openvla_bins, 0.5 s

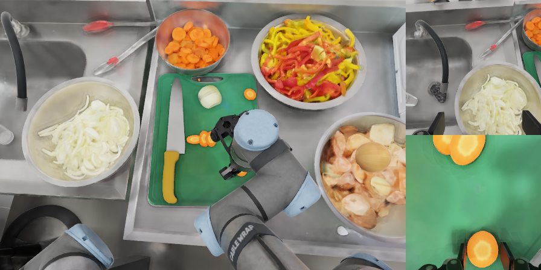R 105 91 798, 3 33 94, 82 -55 16, 43. L -409 -85 461, 8 -15 99, 99 9 -7, 88. Camera 808, -4 -34 -94

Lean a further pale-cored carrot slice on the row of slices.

128 128 128 128 128 128 71 128 128 128 128 128 128 255
